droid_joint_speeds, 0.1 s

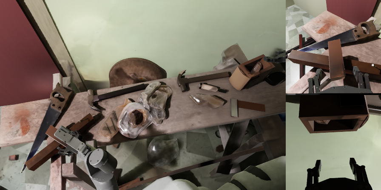R joints -69 75 88 -56 -140 -39 -61, 305 -781 222, 73 -8 -68, 12 99 1, 63. L joints -13 -11 21 -115 -39 57 80, 497 170 128, 76 36 -54, 42 -91 0, 71. Camera 120 43 989, 39 -26 -88, -55 -83 0

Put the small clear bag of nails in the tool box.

[0.00, -0.01, 0.01, -0.01, 0.01, 0.00, 0.00, 0.11, 0.00, 0.00, 0.00, 0.00, 0.00, 0.00, 0.00, 0.00]
